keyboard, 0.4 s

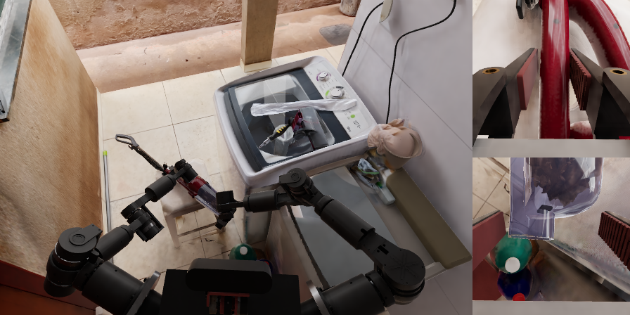R -48 1316 566, -2 91 42, 58 -33 74, 86. L -352 1396 819, -26 91 32, 68 -7 73, 30. Camera 1014, 0 82 57, 100 0 0

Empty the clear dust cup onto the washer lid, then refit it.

R> a1 f7 w4 L> x30
